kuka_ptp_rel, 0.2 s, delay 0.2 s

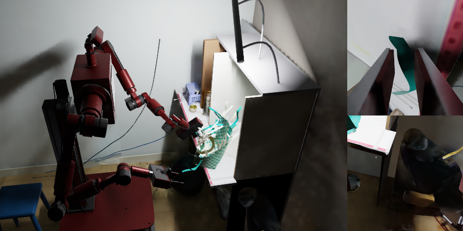R joints 74 -67 -81 -126 17 44 -8, 389 -418 114, 92 0 -39, 11 -96 27, 92. L joints -118 -123 151 -46 31 95 17, 583 52 24, 55 39 -74, -80 -1 -60, 17. Camera 208 -1553 1291, 11 82 -56, 99 -14 0

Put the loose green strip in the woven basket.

L: PTP_REL {A1 1.36, A2 -0.78, A3 -0.72, A4 0.98, A5 3.77, A6 -0.24, A7 1.05}
L: GRIP(16.8)
